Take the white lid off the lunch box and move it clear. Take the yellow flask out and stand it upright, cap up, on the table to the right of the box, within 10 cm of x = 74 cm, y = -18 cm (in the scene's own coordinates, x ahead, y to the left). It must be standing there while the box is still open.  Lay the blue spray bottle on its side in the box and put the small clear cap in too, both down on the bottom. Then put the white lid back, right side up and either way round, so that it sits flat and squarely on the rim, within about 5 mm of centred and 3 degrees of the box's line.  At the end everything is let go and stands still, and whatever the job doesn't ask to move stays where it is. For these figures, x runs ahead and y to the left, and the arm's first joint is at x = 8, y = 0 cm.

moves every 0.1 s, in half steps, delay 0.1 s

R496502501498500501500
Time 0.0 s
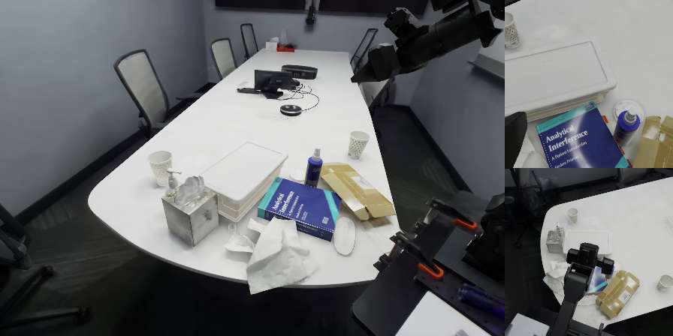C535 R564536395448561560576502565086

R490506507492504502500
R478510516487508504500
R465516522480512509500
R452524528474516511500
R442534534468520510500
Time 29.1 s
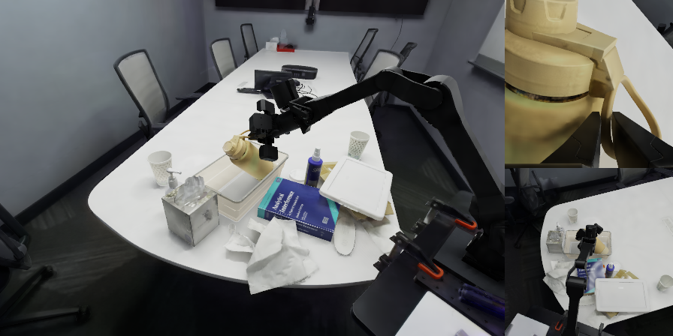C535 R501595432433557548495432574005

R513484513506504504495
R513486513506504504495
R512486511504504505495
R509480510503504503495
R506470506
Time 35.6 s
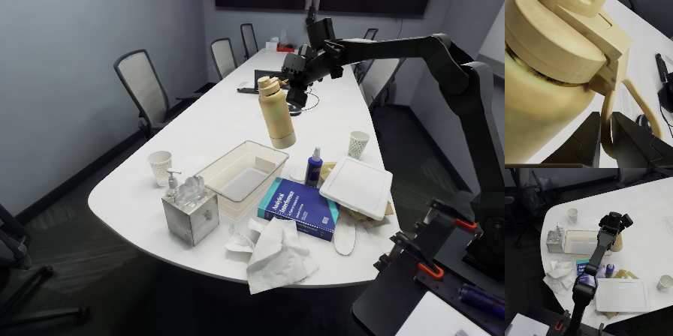C535 R531560460456553573525430567005

R516508518500508500495
R517508520500508500495
R517512520500508500495
R518514522500506500495
R518514524500506500495
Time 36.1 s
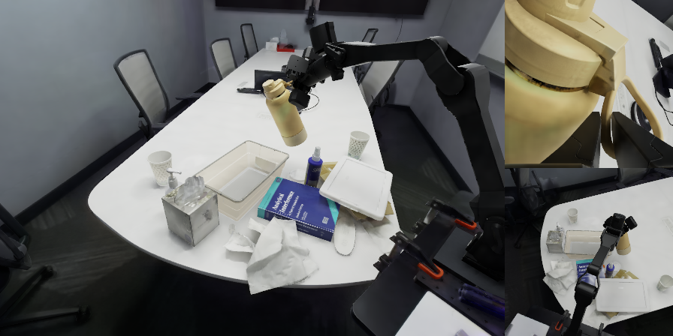C535 R536562465461553575529430565005

R518514522500508500495
R516514522500508500495
R514510518500506500495
R514510518500506500495
R517514520500506500495
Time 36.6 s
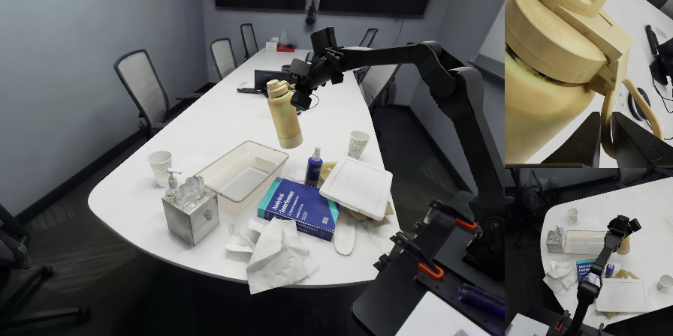C535 R540566470466553577533430563005

R516516522500506500496
R516516522500506500496
R515514520500508500495
R515514520500508500495
R512510519
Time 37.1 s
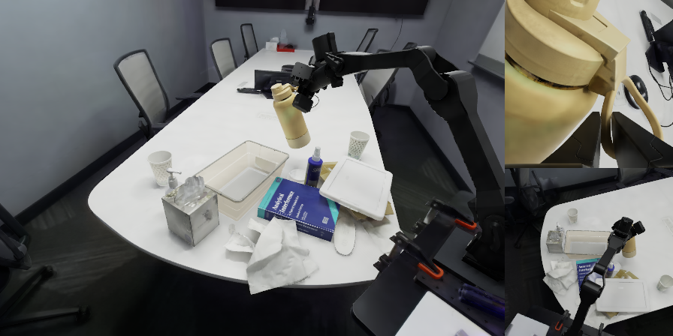C535 R544569475470553579536429561005

R512514519500506500495
R514520518500506500495
R512520519500506500495
R512520519500506500495
R515518520500506500495
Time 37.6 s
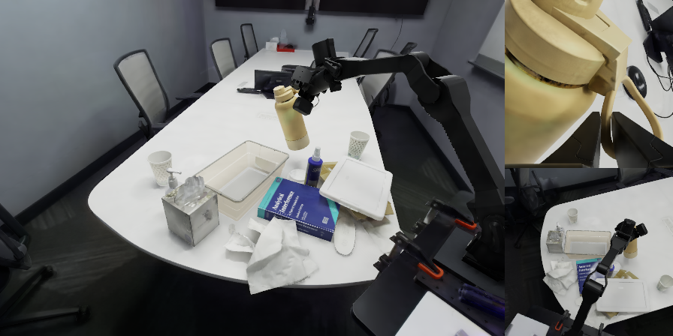C535 R547574479474553581539429559005

R515518520500506500495
R511514515
R507520510500504500496
R507524508
R507530508500504500495
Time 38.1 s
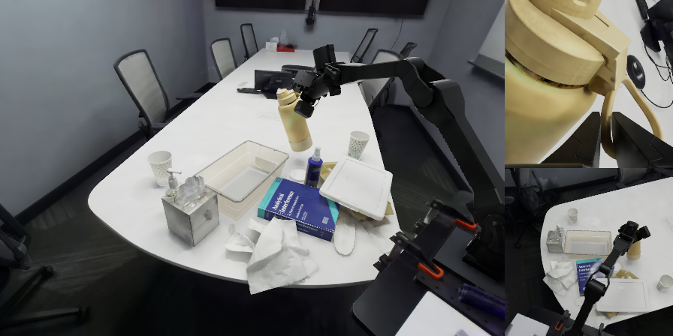C535 R550578483477553582542429557005

R509532508
R507530508
R507530508500502500495
R504524505
R503524501
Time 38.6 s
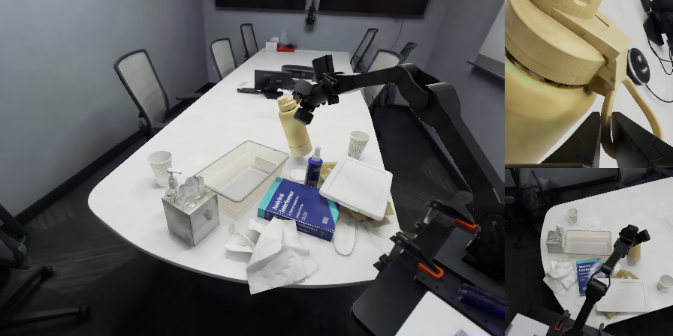C535 R552585485479553582543429556005

R505526503
R503530503500502500495
R501530502
R500524500
R506518498
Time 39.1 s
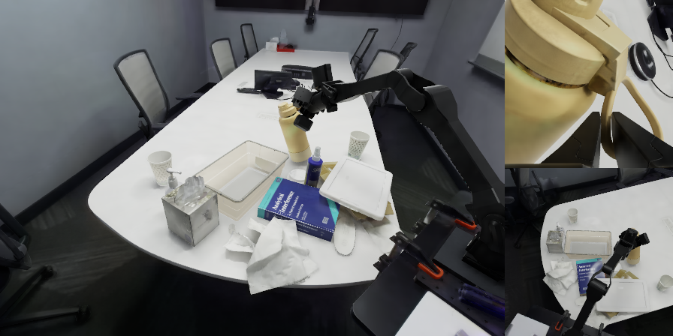C535 R553592485480553582543430556005

R515516499
R520514498502500499496
R529510499504498501496
R530510496
R524512496502498499496
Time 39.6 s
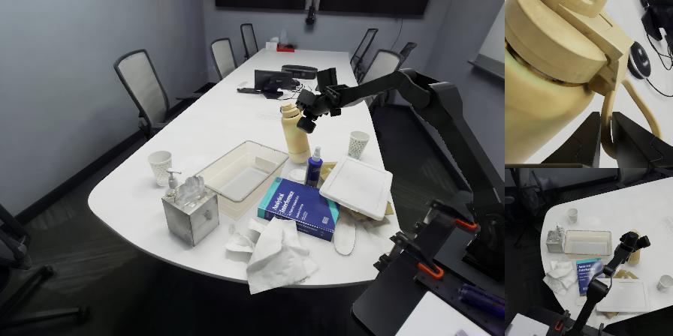C535 R557593485479550584544428554005

R522512497
R523512495502498499495
R530512495504498499496
R524514496
R520512498502500499496
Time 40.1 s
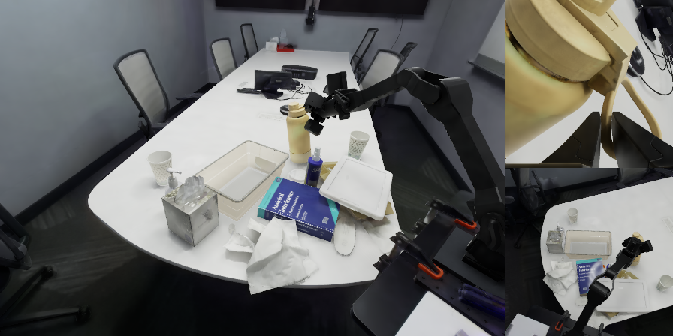C535 R563594485478547585544427552005

R518512496
R520512496503500501496
R520514496
R518514496
R511510496
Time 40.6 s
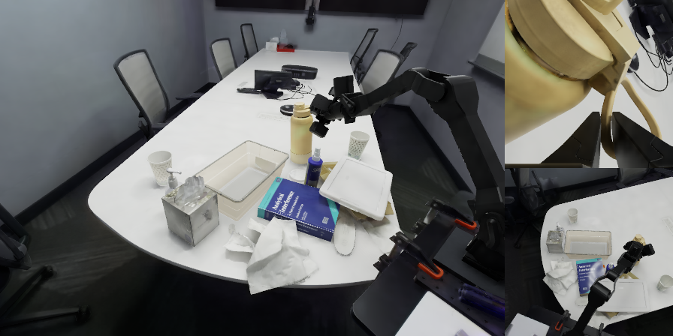C535 R568595484478545587545426550005

R510512497499498498496
R510510497
R512510498502500499496
R512512498
R511510496
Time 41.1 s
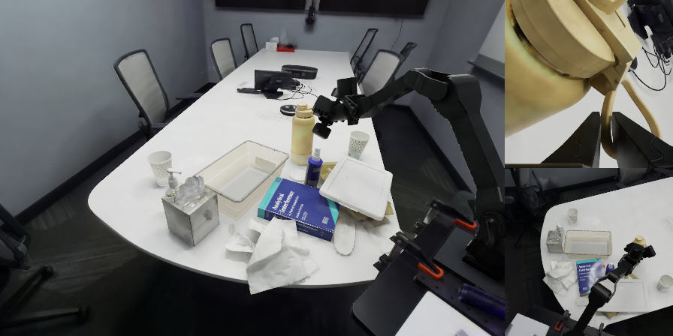C535 R570595484477543587545425549005

R510510497
R508510498500498500496
R506510498
R508510498
R508510498
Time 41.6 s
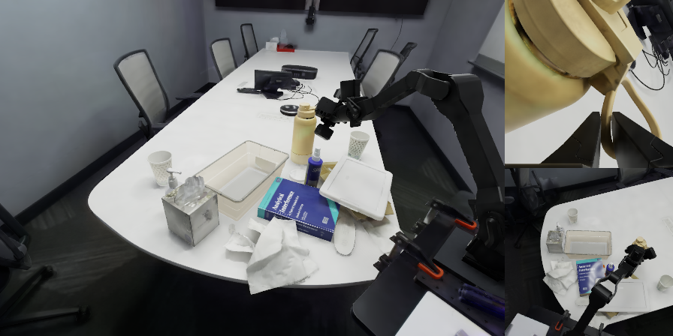C535 R572596484476542587545425549005

R510512497499500498496
R510510499
R510512497500500500496
R510510497
R508508498
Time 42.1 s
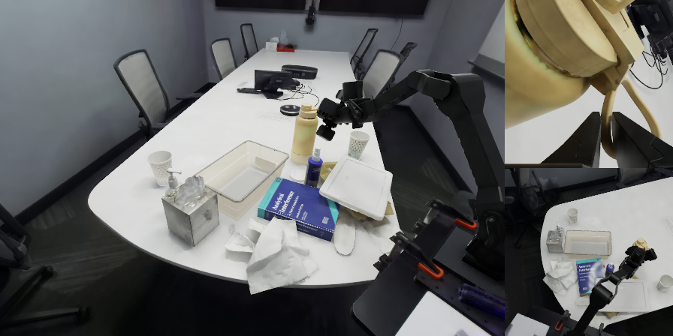C535 R574597483476541588545424548005

R506508498
R504508499
R502508499
R502508499
R502508499
R502506499
R502504499
R499504498
hold
R499504498
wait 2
R502502499502500499514
R500504500500500500513
R498500501500500500512
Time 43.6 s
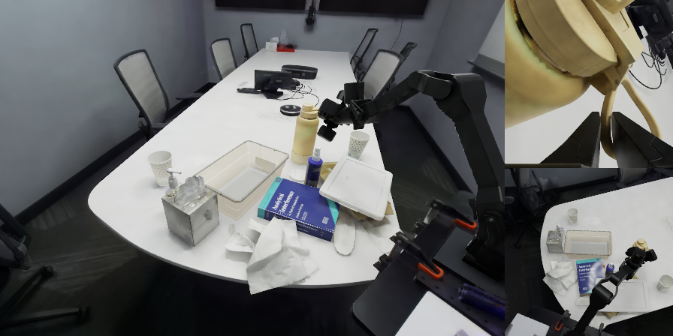C535 R575597483476541588545424547013

hold
hold
hold
hold
hold
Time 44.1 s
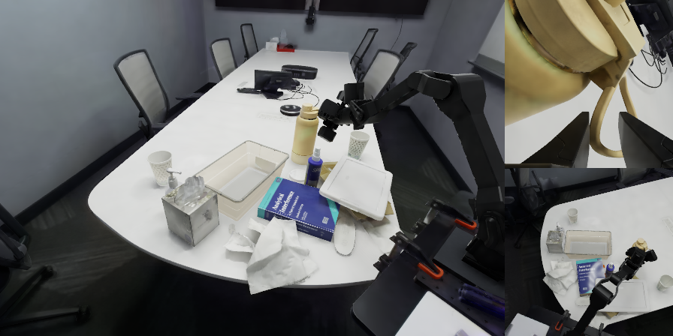C535 R575597483476541588545424548016

R503492491500500500540
R505482484500500500540
R508482479500500500538
R506480479500500500516
R507482477
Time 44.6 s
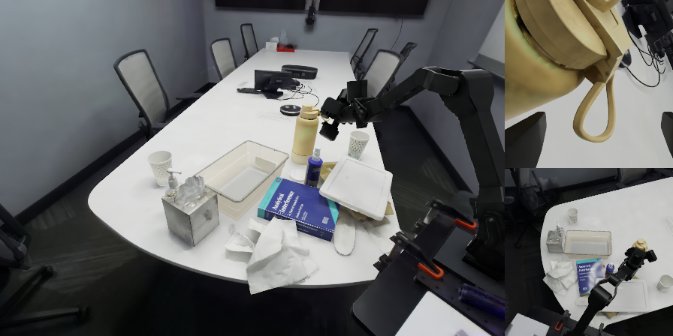C535 R576595480476541588545424548067

R505480477
R505480477
R504488486
R502496493
hold
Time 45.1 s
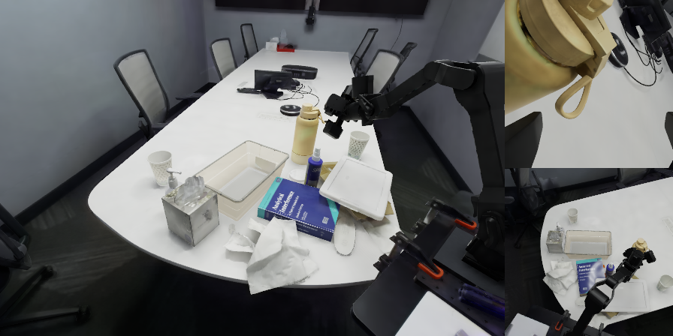C535 R577590476476541588545424548069

hold
hold
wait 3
R496500495501498502500
R486502477499496511500
R476502453497492524500
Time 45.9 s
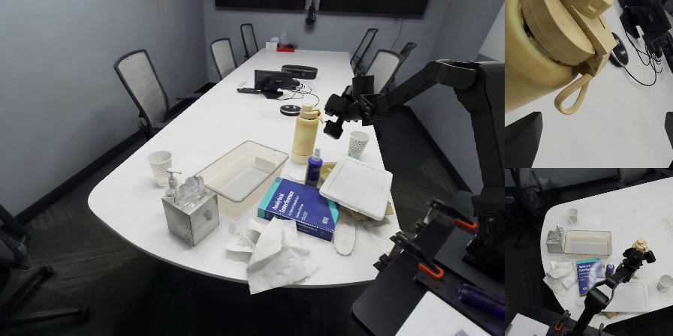C535 R577590475475541588545425548069

R464504428492488534500
R460504408490484539500
R459508393488482542500
R462504382487480544500
R469504378483480543500
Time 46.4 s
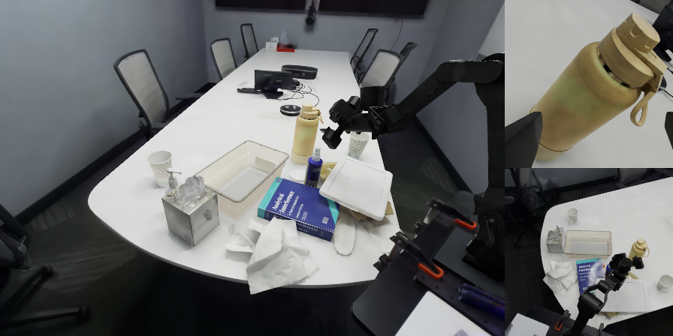C535 R568591454454536581560445558069

R474500380481480540500
R483500394483482533500
R487500416487486523500
R492500448492492515500
R498500480497498505500
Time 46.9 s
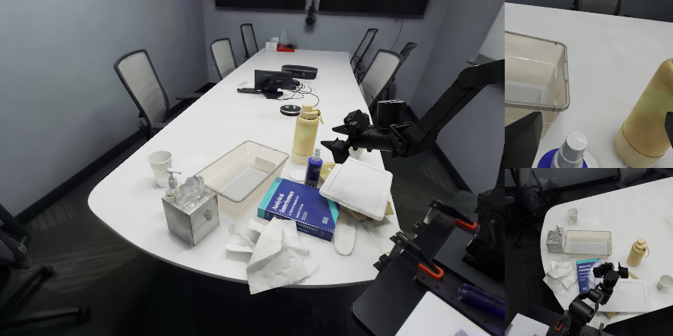C535 R563591428434530569563472572069

R499498496
hold
hold
hold
R499506503497502505500
R494528508493512511500
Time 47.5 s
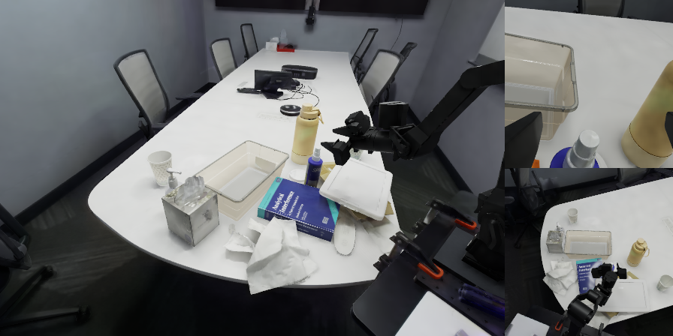C535 R562591427433529568563474573069

R490552514487526519500
R490568509483534526500
R495570504485536530500
R501560497486532530500
R502540493492520520500
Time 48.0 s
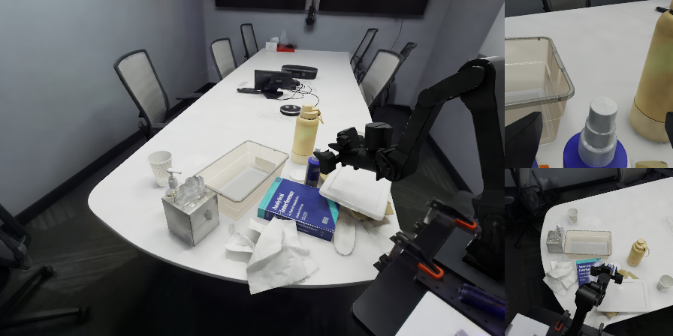C535 R560604429446526580582494557069

R503516497496508508500
R500504500
hold
hold
hold
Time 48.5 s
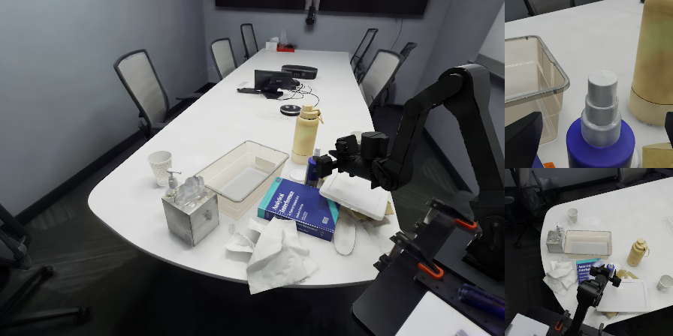C535 R561608428450525583586501552069

hold
R494504508500500500475
R492510515500502500475
R489512518500500500489
R495508512500500500510
R493506511
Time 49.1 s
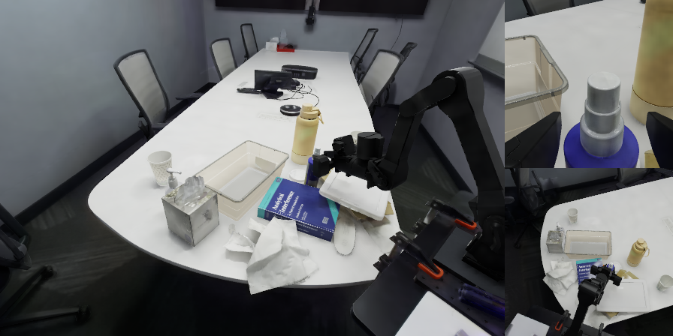C535 R559609431450525583586500551045

R492506513
R493504511
R495504510
R494504513
R493504511
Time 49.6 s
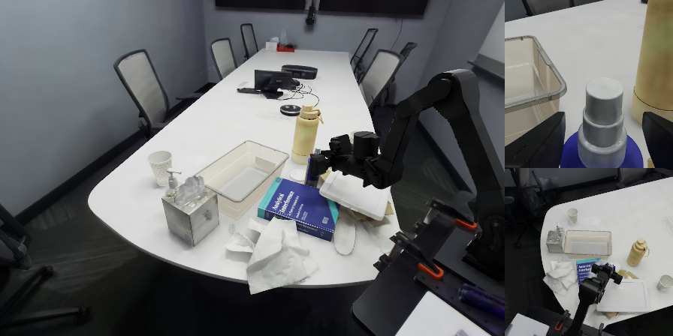C535 R558610434450524583586500551043

R496504508
R497502503500500500460
R498500501500500500460
R500500500500500500471
R500502500500500500478
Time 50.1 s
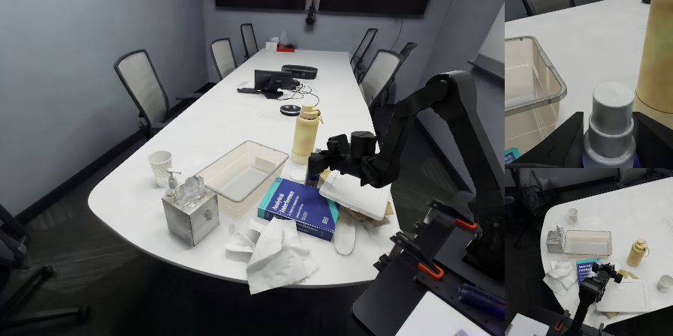C535 R557611435450524583586500552022

R499502498500500500478
R502502499500500500478
R500490500
R500478500
R500470500
R500470500
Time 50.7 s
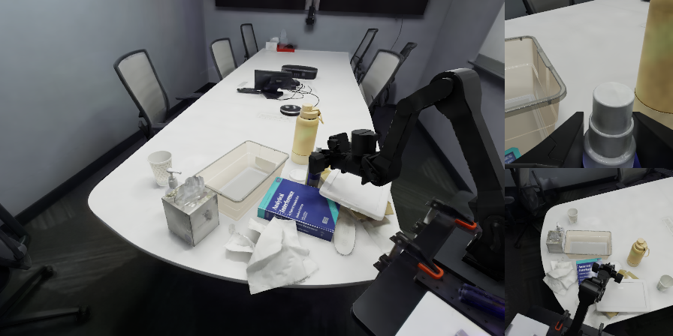C535 R557609435450526583586500552022

R500482500
R499492498
hold
hold
R499494503
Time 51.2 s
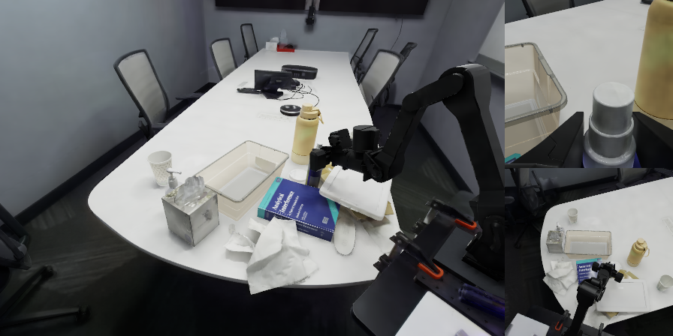C535 R557606434450526583586500551022

R499494503
hold
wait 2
R494494500501500497490
R475474500510498491490
R447446498522494482490
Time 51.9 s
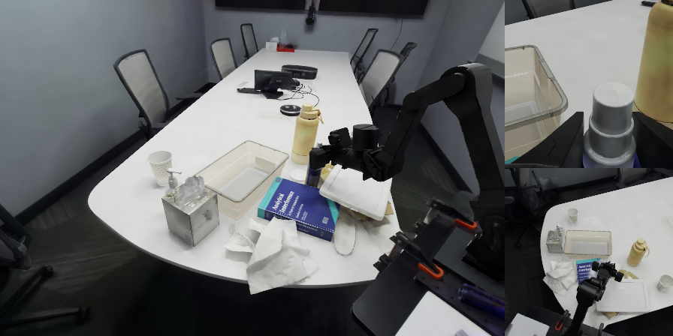C535 R556605435450525583585499552022

R426416492530490476490
R410396483534488470490
R404378470540490468490
R406368457542492467490
R413368446540492468490
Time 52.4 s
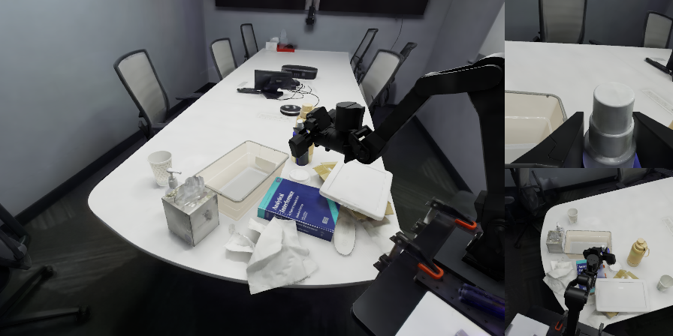C535 R536581431446513583576464554022

R427372442537494471490
R444388444531496478490
R462412453524498484490
R480448471513500489490
R492478488505500496490
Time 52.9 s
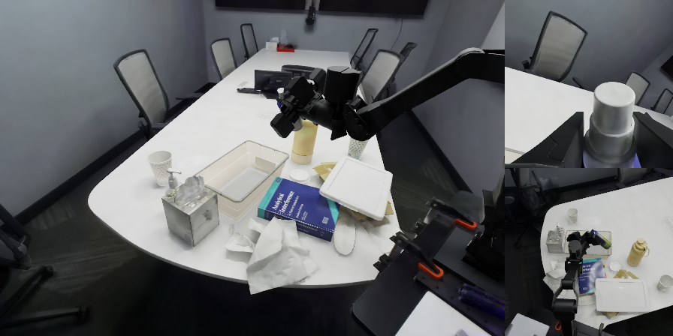C535 R520554418443502582562436544022

R499496498
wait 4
R497502503
R483512507500500494490
R466526519500500487490
R449540529498500482490
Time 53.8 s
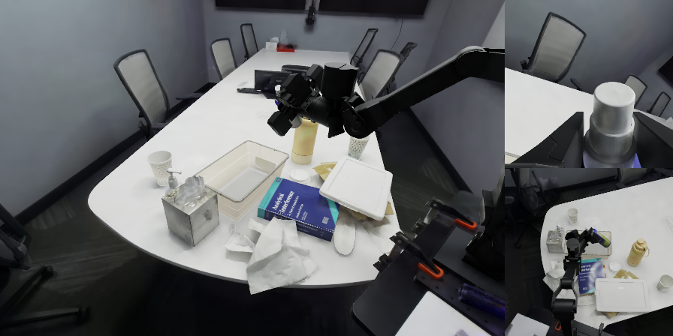C535 R518554419444503582560433544022

R438556535497498478490
R428570538498498475490
R424586539499498471490
R422600538498496467490
R423610535498496467490
